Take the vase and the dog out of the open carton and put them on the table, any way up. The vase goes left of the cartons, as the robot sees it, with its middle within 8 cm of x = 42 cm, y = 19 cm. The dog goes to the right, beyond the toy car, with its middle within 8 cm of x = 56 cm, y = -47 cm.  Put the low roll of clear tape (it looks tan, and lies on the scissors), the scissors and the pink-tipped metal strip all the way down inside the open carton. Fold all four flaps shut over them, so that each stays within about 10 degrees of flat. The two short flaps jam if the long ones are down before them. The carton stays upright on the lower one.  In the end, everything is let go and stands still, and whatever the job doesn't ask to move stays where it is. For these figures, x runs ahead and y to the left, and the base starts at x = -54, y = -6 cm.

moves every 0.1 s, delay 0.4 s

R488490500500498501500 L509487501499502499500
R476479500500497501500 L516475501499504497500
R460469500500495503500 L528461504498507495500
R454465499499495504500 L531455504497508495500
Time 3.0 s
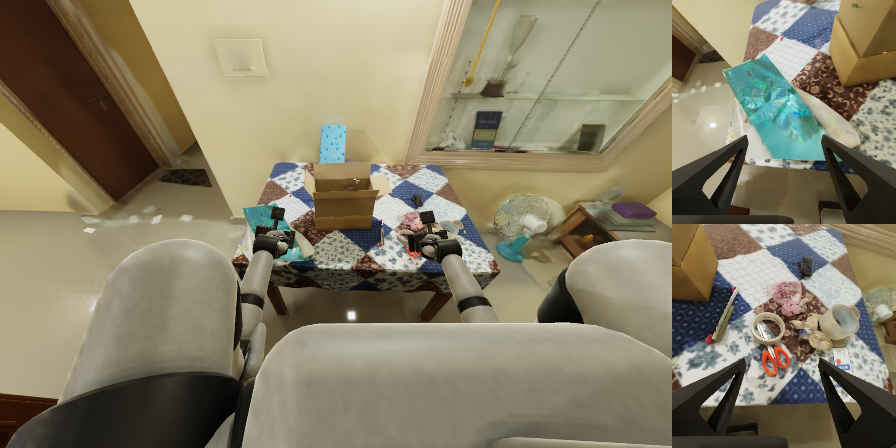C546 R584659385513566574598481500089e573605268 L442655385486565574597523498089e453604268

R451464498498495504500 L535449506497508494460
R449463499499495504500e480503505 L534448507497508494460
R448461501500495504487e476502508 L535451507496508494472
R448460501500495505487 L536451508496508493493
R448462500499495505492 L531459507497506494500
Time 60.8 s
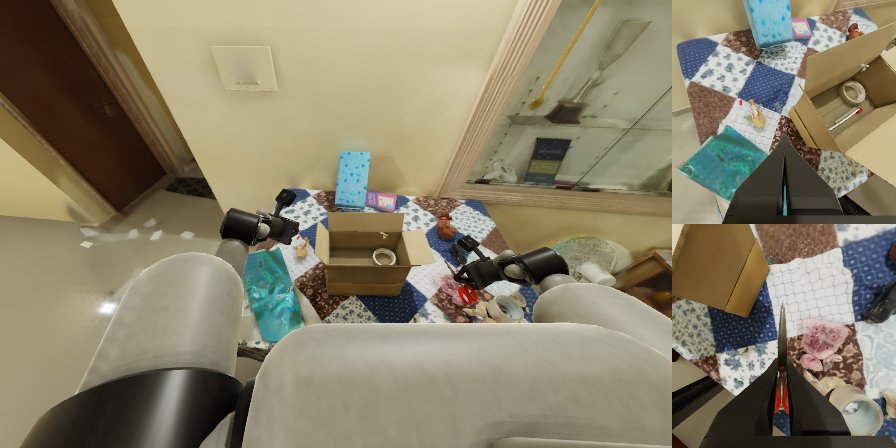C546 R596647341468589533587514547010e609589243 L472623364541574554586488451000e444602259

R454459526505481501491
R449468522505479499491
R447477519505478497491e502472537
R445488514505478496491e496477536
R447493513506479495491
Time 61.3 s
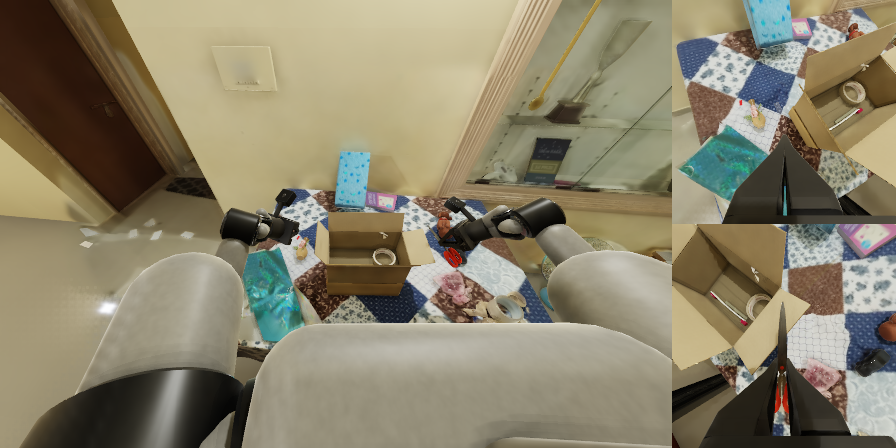C546 R580625357453583530573517567010e614581260 L472623364541574554586488451000e444602259

R441501509505479495491
R436507506504478496491
R438511505504479496491
R441514505505481496491
R450513502504485497491
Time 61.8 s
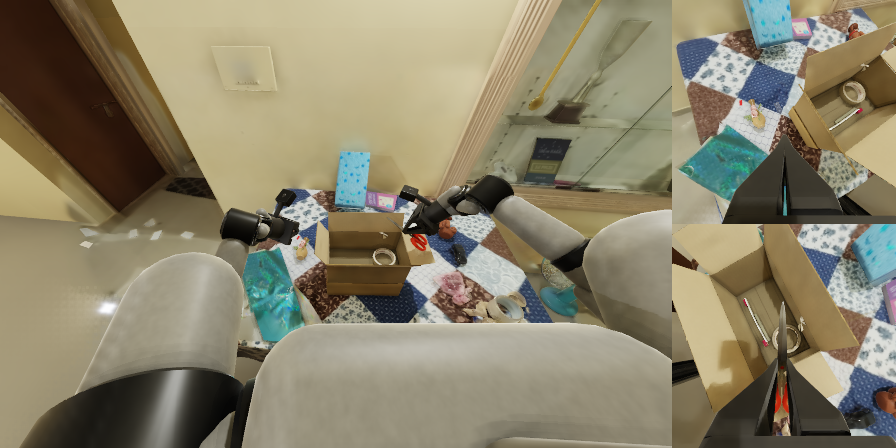C546 R551621362450585515542509591010e611571278 L472623364541574554586488451000e444602259

R459512500503488498491
R480504503502494498491
R493498502
R499497503
R500498502
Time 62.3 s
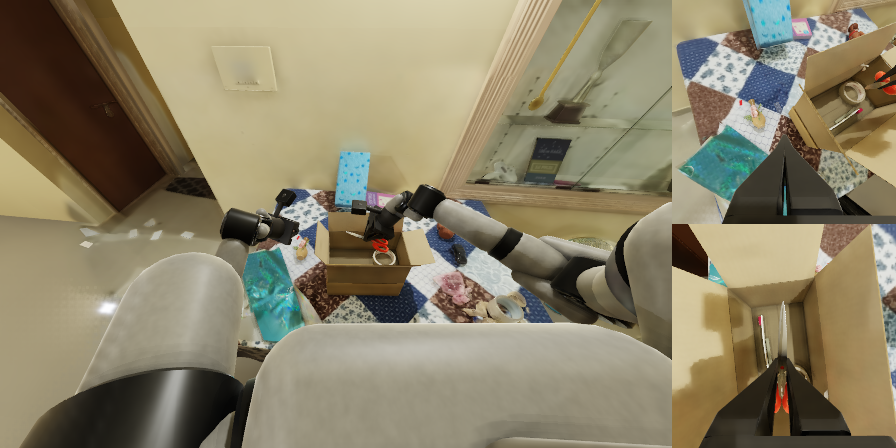C546 R523630362453588503510502599010e599573291 L472623364541574554586488451000e444602259

R500498501
R500498501
hold
R498515501500499496491
R495532500501497492491
R490549497500496490491
R486557497500496489491
R488548499501497491491
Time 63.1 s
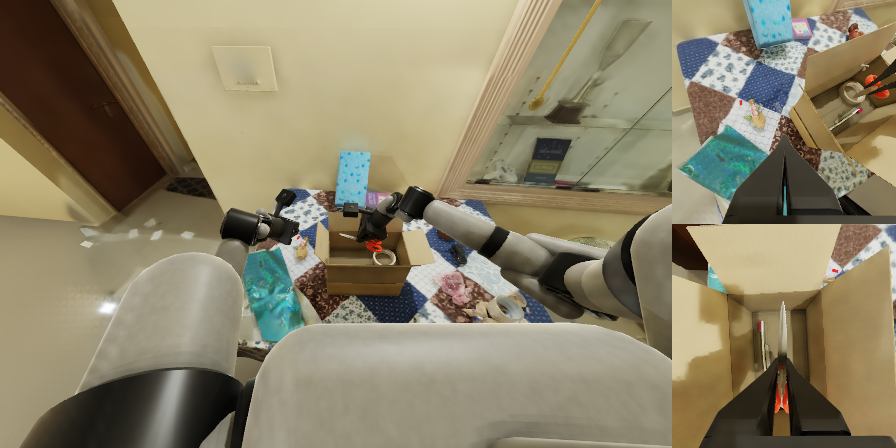C546 R520632363455589503506500600010e595573293 L472623364541574554586488451000e444602259

R487536498500497495491
R492523499
R492516499501499499491
R496511497500500499521
R498507495499500500521
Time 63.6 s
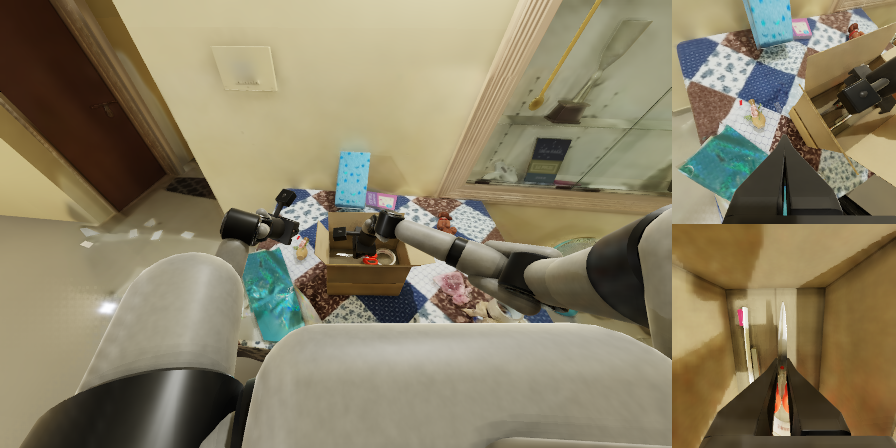C546 R518655362473596501502500600010e583578297 L472623364541574554586488451000e444602259

R499504495499500500516
R499503497
R499503497
R499502497
R499502497
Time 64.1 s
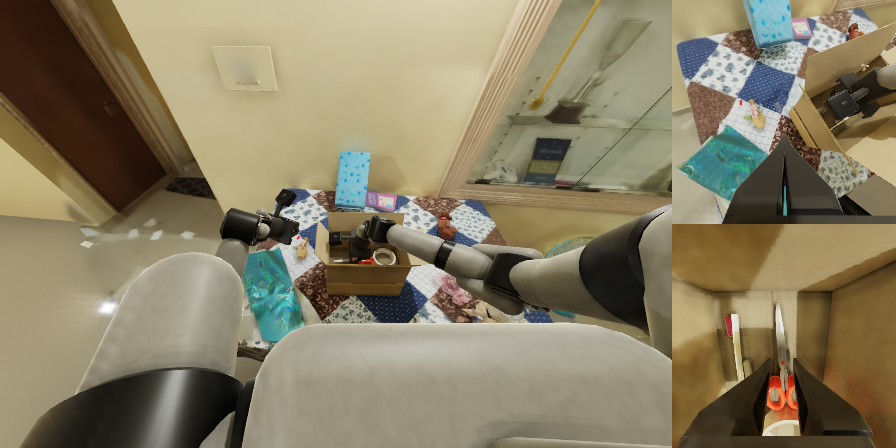C546 R516660363475597501501499600028e579580298 L472623364541574554586488451000e444602259

R499502498
hold
hold
hold
R502483500500502503500
R505466500500504506500
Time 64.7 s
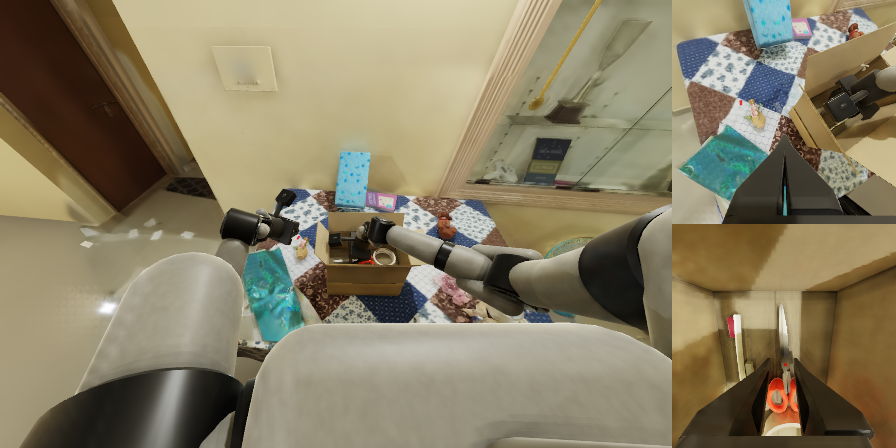C546 R516661362475597501501499600028e580580297 L472623364541574554586488451000e444602259

R515449502500510509500
R530442506499517511500
R543447505499520512500
R551458501498522511500
R560473497497522509489
R564479497498520508489
R565487496498517507483 Le494496500
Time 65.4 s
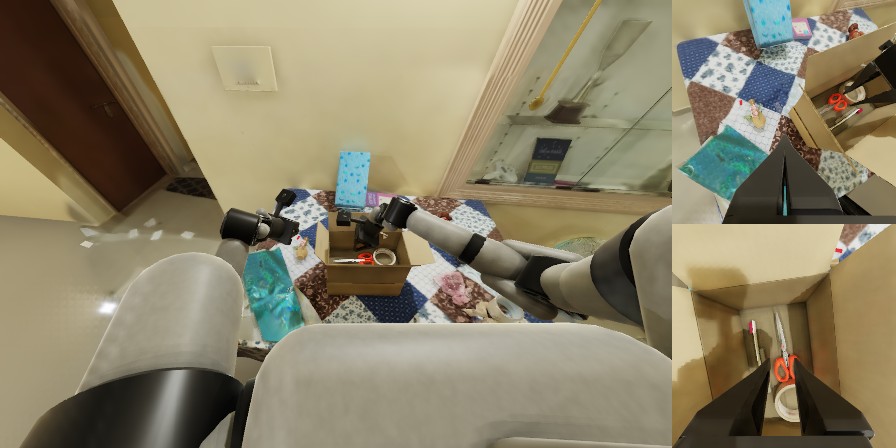C546 R520638364459591507517501598028e591577293 L472623364541574554586488451000e444602259

R566492495498515507490 Le493496500
R565499495499513508490 L498500500
R563503495500511508500 L498499501
R558515491500508510500
R556523491502506512500
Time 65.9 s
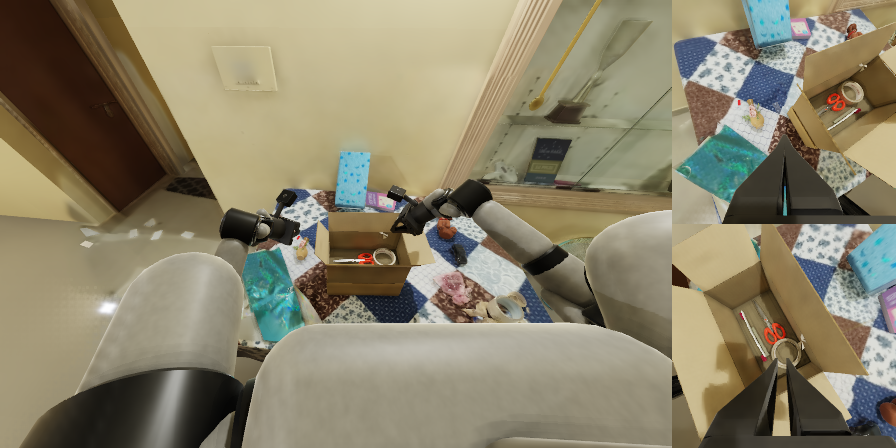C546 R550622366448582523551508586007e607579277 L473623363542574553586487451000e444602259

R540538488503504512500
R522545487505503511500
R495546487507501510500
R480545488508500509500 Le493495500
R478525493506500505500 Le492495500
